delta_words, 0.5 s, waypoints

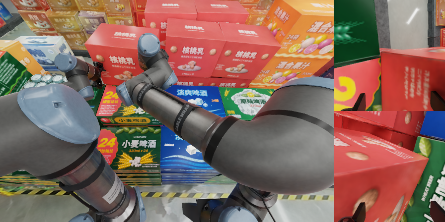R -109 486 606, -18 80 58, 23 60 -77, 88. L -381 575 633, 5 80 60, 7 -60 79, 87. Camera 1671, 2 83 56, 100 -2 0

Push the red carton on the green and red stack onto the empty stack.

R right 3 down 2 away 10 tipaway 0 L right 2 down 3 away 8 tipaway 0 open 1
